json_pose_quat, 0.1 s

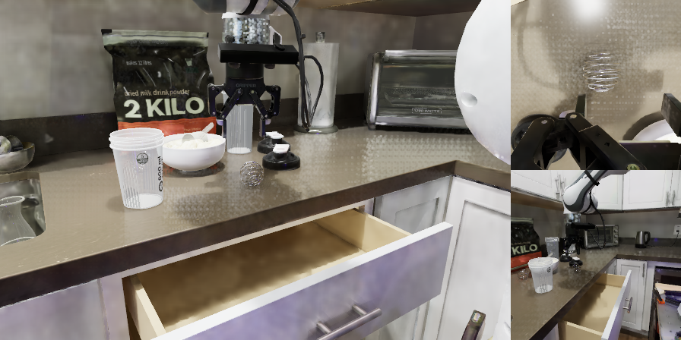R 579 -60 110, 4 1 -100, 32 95 2, 74. Camera -47 286 268, 82 -49 -31, -51 -86 0
{"arm": {"position": [0.579, -0.060, 0.110], "rotation": [0.017, 0.162, 0.987, 0.009], "gripper": 0.074}}

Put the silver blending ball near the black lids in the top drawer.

{"arm": {"position": [0.579, -0.068, 0.096], "rotation": [0.000, 0.167, 0.986, -0.001]}}
